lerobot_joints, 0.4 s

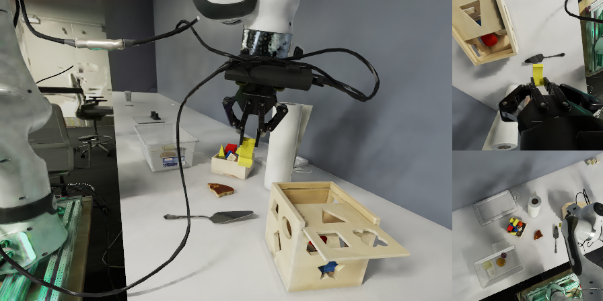R joints -12 -3 -18 -116 12 110 -92, 478 -222 217, 4 22 -98, -85 52 8, 30. Camera 210 -636 350, 43 85 -31, 90 -44 5
{"j1.pos": -12.1, "j2.pos": -3.1, "j3.pos": -17.9, "j4.pos": -116.2, "j5.pos": 11.9, "j6.pos": 109.8, "j7.pos": -92.1, "grip.pos": 35}

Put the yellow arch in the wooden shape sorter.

{"j1.pos": -16.3, "j2.pos": 7.1, "j3.pos": -21.4, "j4.pos": -103.2, "j5.pos": 21.5, "j6.pos": 103.2, "j7.pos": -106.8, "grip.pos": 0}
